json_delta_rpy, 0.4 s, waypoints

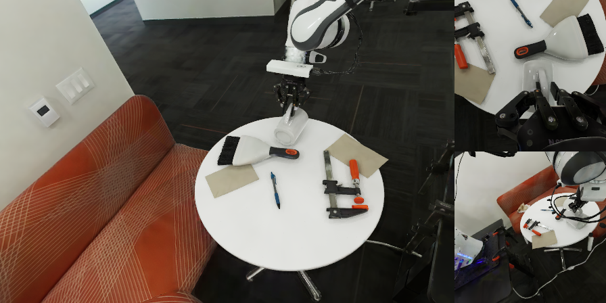R 661 -123 108, 1 39 -92, 100 0 1, 27. Camera 364 535 703, 49 -50 -72, -83 -53 -19

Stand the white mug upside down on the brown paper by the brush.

{"arm": {"position": {"x": -5.8, "y": -2.3, "z": 4.1}, "rotation": {"roll": -31.6, "pitch": 1.0, "yaw": -0.7}}}
